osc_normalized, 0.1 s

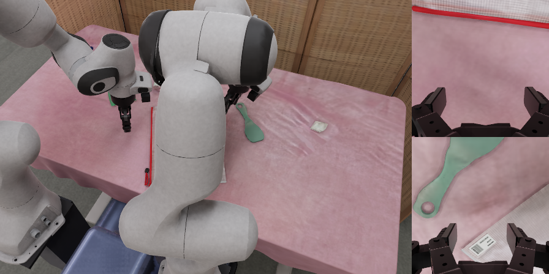R 553 -155 69, -2 22 -97, -97 24 8, 55. L 365 145 71, -1 12 -99, -83 -56 -5, 85. Camera -217 -372 943, 56 22 -80, 37 -93 0

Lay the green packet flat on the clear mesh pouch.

[0.023, -0.036, 0.002, -0.030, 0.006, -0.076, -0.29, 0.073, 0.059, 0.007, -0.008, -0.023, 0.017, -0.99]
